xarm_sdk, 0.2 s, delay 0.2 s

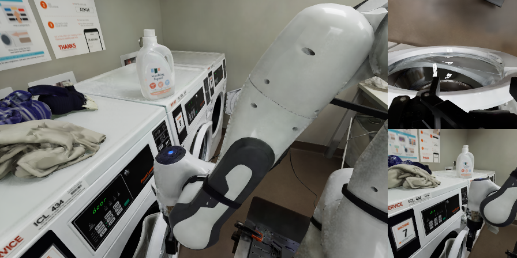R 375 68 -254, -1 0 -100, -32 95 0, 84. Camera 189 318 349, 39 -75 -53, -89 -46 0
arm.set_servo_cartesian([375.2, 67.9, -254.1, -179.9, -0.4, -161.6])
arm.set_gripper_position(848)

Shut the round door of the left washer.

arm.set_servo_cartesian([392.3, 74.9, -331.4, -179.7, 2.6, -162.4])
